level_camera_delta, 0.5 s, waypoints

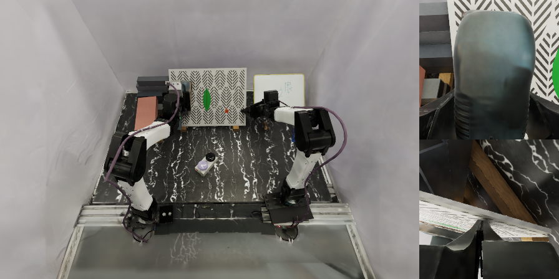R 178 768 654, -39 64 66, 26 77 -58, 0. L -166 672 645, 1 21 98, 100 1 -1, 69. Camera 852, -2 86 52, 100 2 0

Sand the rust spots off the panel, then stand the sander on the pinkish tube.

R501503513503503498500 L497496527504499497460
